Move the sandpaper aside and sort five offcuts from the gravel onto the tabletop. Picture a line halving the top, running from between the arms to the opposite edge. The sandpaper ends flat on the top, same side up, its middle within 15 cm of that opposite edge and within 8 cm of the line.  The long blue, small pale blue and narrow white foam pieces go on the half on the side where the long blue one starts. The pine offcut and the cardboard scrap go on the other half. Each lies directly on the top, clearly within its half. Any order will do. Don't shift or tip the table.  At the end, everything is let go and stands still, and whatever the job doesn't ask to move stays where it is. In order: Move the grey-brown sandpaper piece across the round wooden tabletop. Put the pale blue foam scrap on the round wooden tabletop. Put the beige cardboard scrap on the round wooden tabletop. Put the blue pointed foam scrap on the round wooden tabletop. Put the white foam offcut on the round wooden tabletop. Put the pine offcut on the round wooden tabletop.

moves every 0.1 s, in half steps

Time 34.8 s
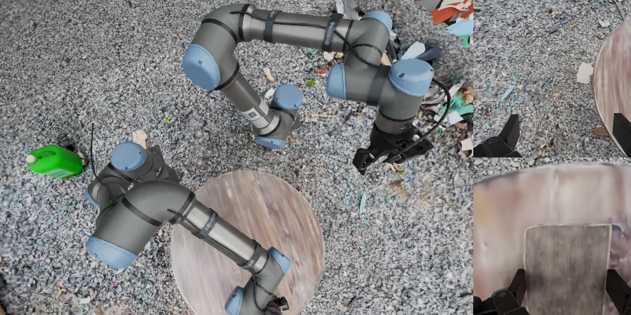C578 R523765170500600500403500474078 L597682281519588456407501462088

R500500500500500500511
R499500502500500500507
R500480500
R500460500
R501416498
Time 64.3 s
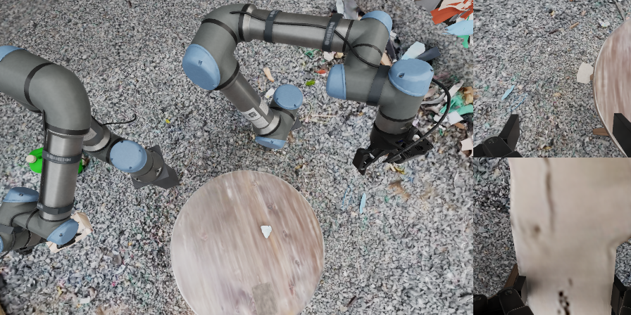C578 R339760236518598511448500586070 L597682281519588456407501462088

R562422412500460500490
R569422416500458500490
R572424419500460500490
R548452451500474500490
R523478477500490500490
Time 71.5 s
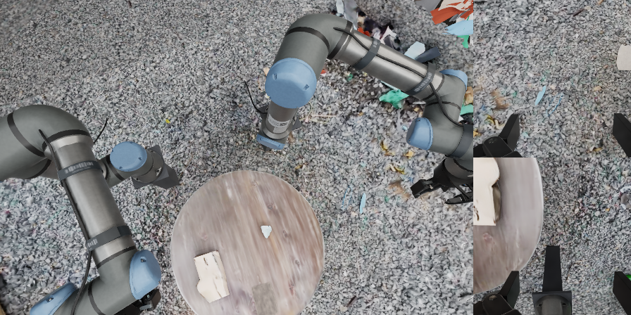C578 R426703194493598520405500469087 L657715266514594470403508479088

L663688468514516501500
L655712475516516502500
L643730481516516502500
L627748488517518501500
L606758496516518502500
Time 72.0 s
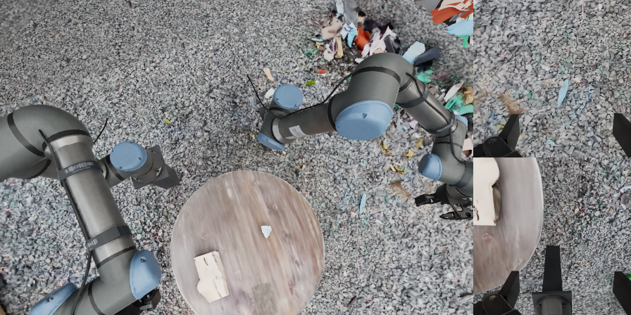C578 R426703194493598520405500469087 L690765261510597480401509493088

L586768503518520503500
L564772511515518504500
L543772520515518504500
L522766527512516504500
L504756531514516505500
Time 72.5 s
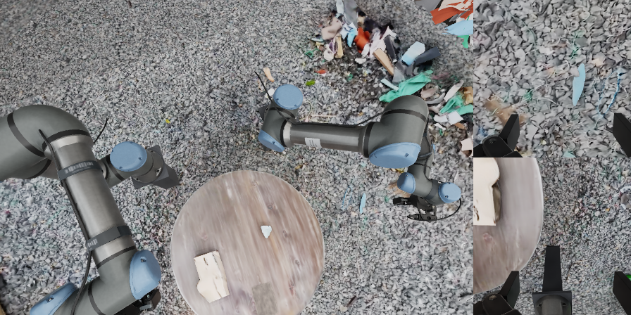C578 R426703194493598520405500469087 L701825264505599490400506508088

L486742535512516504500
L474724538512516504500
L464702538509514504500
L462674537508512503500
L462648534508510503500
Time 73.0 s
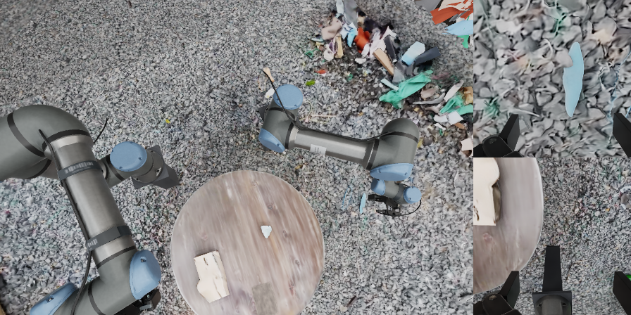C578 R426703194493598520405500469087 L695871272501600497402502519088

L465616529506508502500
L473586522503506502500
L482552514
L492524507
L498506503
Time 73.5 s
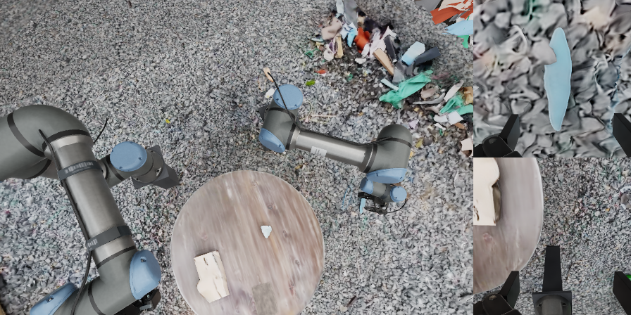C578 R426703194493598520405500469087 L690886275500600499403500523088

hold
hold
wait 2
L502512497502502501488
L506524495502504501488
L506524495502504501489
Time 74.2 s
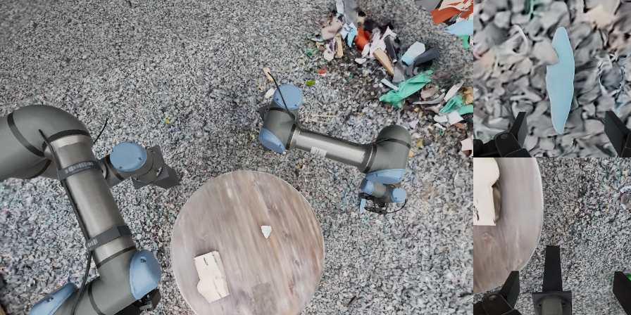C578 R426703194493598520405500469087 L691888275500600500403500524076

L504524495500504500488
L502526497500504500488
L501522496500504500490
L500520497500502500491
L500520497500500500491
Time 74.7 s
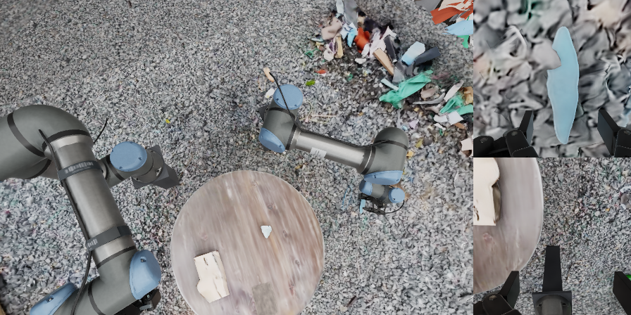C578 R426703194493598520405500469087 L691893275499600500403500526059

L501524498500500500481
L500518500500500500490
L498512499500500500491
L498510499
L501506498500500500460
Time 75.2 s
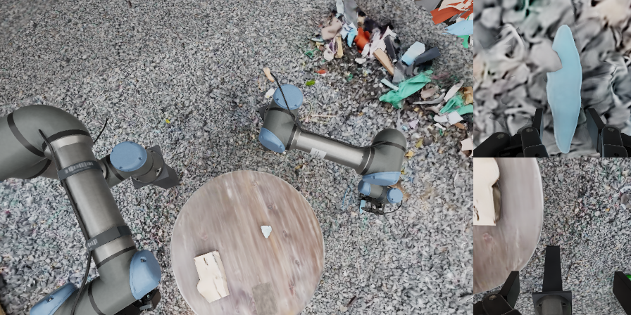C578 R426703194493598520405500469087 L691896275499600500403499526044

L501504498500500500460
L500500500500500500460
L498500499500500500473
L498500499500500500477
L501500498500500500477
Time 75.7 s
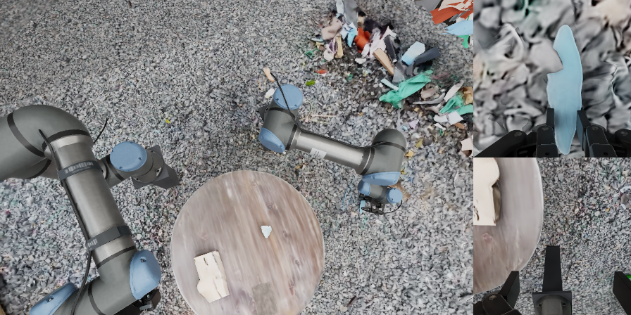C578 R426703194493598520405500469087 L691896275499600500403499526023

L501500498500500500477
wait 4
L497484500
L499468502
L500430500
L506406499
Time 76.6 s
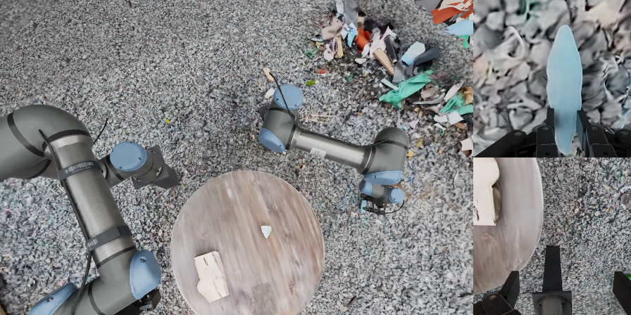C578 R426703194493598520405500469087 L691889275499600500403499526023

L504426498
L504466498
L503496500
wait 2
L500488493
L495458471501496498490
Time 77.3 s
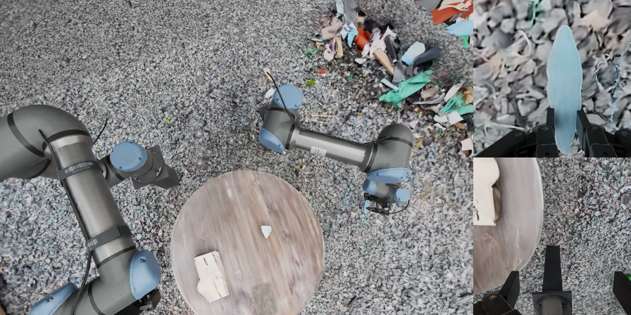C578 R426703194493598520405500469087 L691883274499600500403499526023

L486412439501490498490
L470364407500484500490
L453324384500482500490
L426290369500478500490
L397266364500476500490
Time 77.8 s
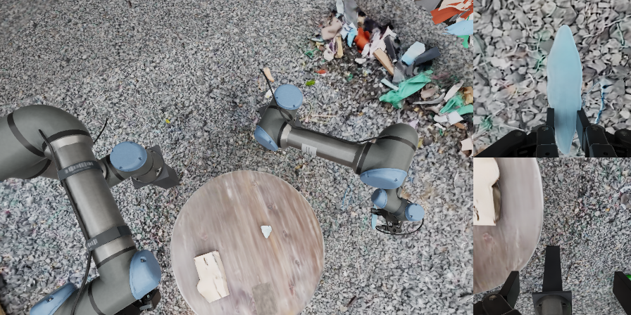C578 R426703194493598520405500469087 L681847251499600500401499513023

L365248367498472499490
L403336416498482499490
L383336429500480500490
L356320435502478501490
L370336444500482500490
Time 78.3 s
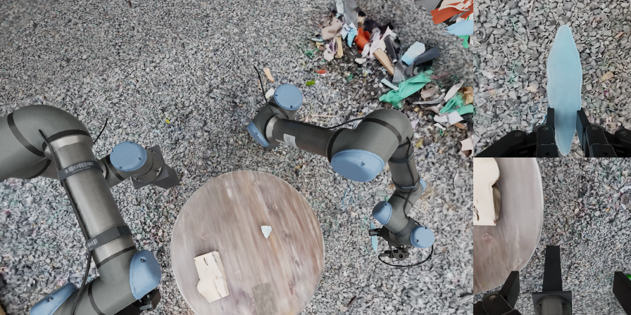C578 R426703194493598520405500469087 L652802230499600500400499495023

L362342460500482497490
L341344477500480500490
L357358479500482500490
L367374497500484500490
L359382511500482500490
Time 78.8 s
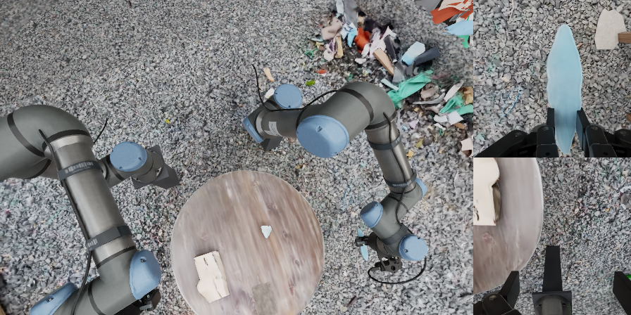C578 R426703194493598520405500469087 L627777226500600500401500484022

L316350521500478500490
L348382528500482500490
L387418527500488500490
L431452521500492500490
L472480511
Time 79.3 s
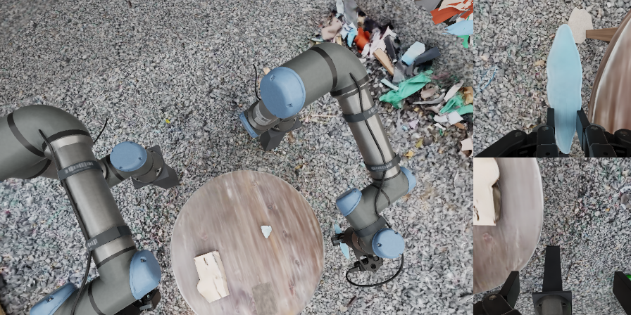C578 R426703194493598520405500469087 L594751231500600500404500471022

L492494504
hold
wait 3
L451510495
L344532490
L248550497500498500490
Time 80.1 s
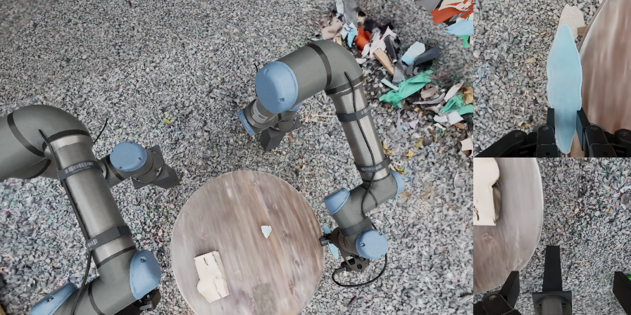C578 R426703194493598520405500469087 L578754231499600500404500470022

L264546509
L373524512
L466506505
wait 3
L501508498
L501514498
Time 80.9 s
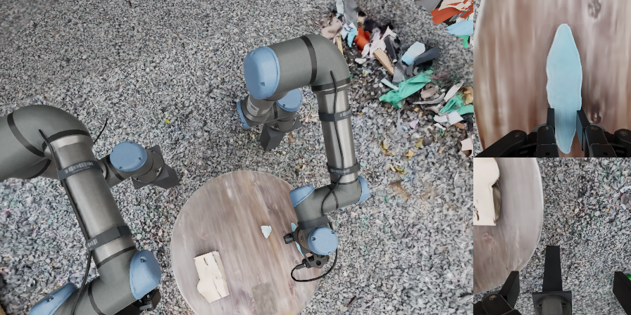C578 R426703194493598520405500469087 L555758232500600500405500470022

L500518500
L500516500
L500510500501500498530
L500504500501500498530
L500500500500500500530
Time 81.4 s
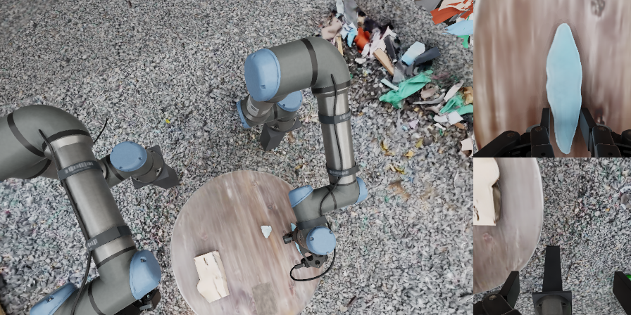C578 R426703194493598520405500469087 L555761232500600500405500470032

L500498500500500500521
L500478500500500500509
L500458500
L500420497500500500535
L500398497500500500535
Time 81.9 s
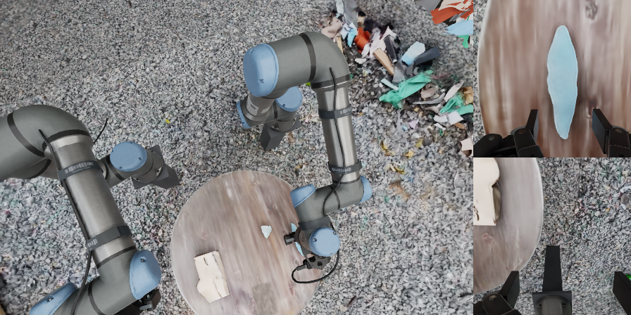C578 R426703194493598520405500469087 L555752232500600501405500470061

L501422498500500500533
L500466500498500499520
L500500500500500500508
hold
hold
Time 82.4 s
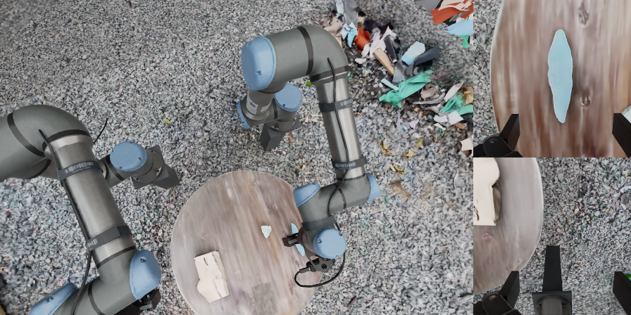C578 R426703194493598520405500469087 L555745232500600500405500470087

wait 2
L507502500
L528508506500496500500
L559518512500490500500
L592530525500484500500
L619536535500480500500
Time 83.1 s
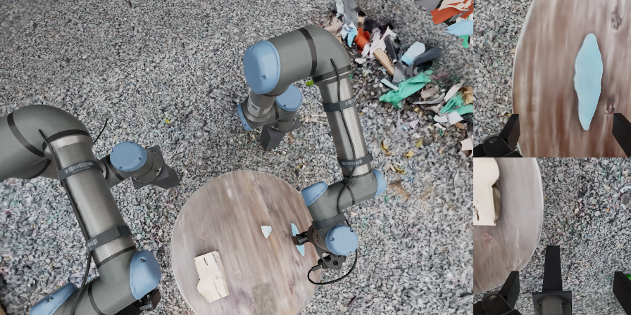C578 R426703194493598520405500469087 L566748234500600500407500463087

L644546552500478500500
L660550567500474500500
L673556589500470500500
L678560610500466500500
L677564634500464500500
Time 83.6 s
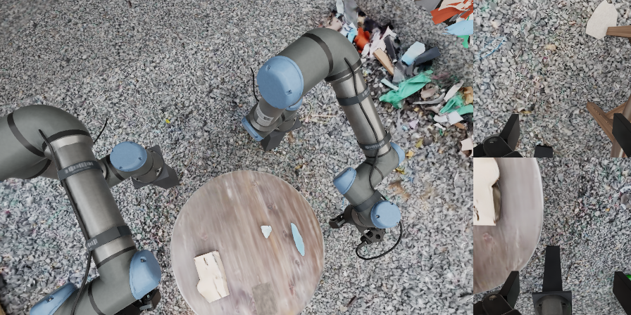C578 R426703194493598520405500469087 L604760253500600500418500443087

L671566655500464500500
L658568675500462500500
L642566691500460500500
L619566704500458500500
L596564711500460500500
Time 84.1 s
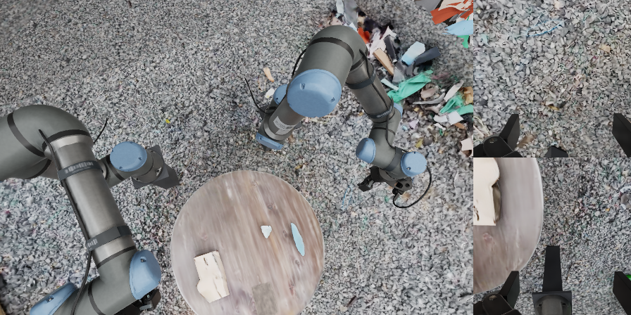C578 R426703194493598520405500469087 L637775294500600500439500421087

L569562713500460500500
L545558708500460500500
L523554701500462500500
L503548688500464500500
L486544673500466500500
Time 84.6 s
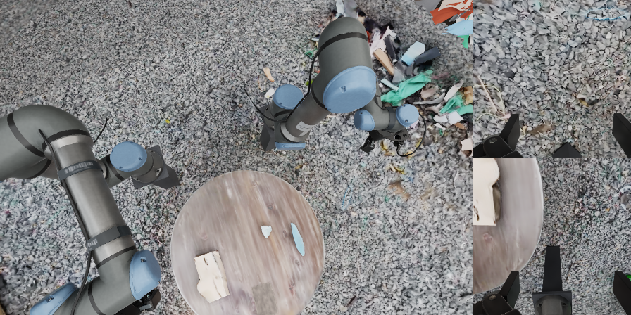C578 R426703194493598520405500469087 L644787339500600500465500406087

L474538653500466500500
L467534633500470500500
L462528612499474502500
L463524592499478502500
L467518573500482500500
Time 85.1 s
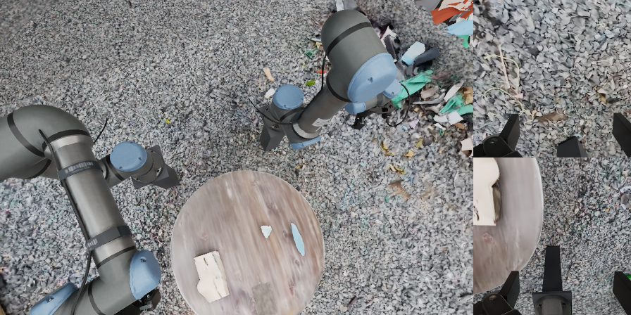C578 R426703194493598520405500469087 L637794367500600500486500401087

L474514551500488500500
L483508529500492500500
L492504511
hold
hold
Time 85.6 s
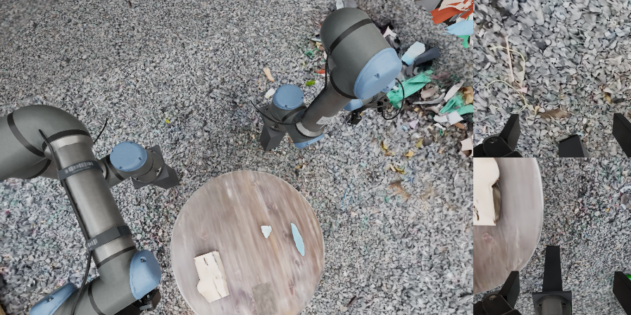C578 R426703194493598520405500469087 L634796372500600500491500400087

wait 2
L502502507
L505512529500496500500
L512526564500490500500
L514542601500482500500
L511558634500478500500
L498576662500474500500
